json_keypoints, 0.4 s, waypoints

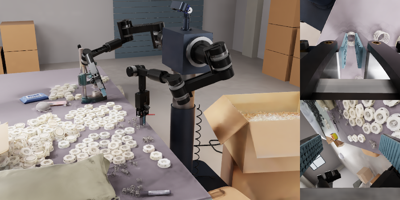R 492 -84 256, -9 85 -53, -38 -52 -77, 80. L 250 -64 26, 0 0 -100, 86 51 0, 12. Camera 868 1736 873, -33 -88 -34, -94 35 0
{"right": {"points": [502.3, -185.0, 318.7, 510.4, -57.7, 293.8, 472.6, -109.3, 217.4]}, "left": {"points": [250.3, -63.9, 146.4, 263.8, -55.5, 26.4, 236.6, -71.7, 26.4]}}

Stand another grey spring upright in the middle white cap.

{"right": {"points": [502.2, -184.8, 318.6, 510.9, -56.8, 294.7, 472.0, -109.9, 216.1]}, "left": {"points": [251.0, -63.7, 151.0, 264.4, -55.4, 31.0, 237.3, -71.5, 31.0]}}
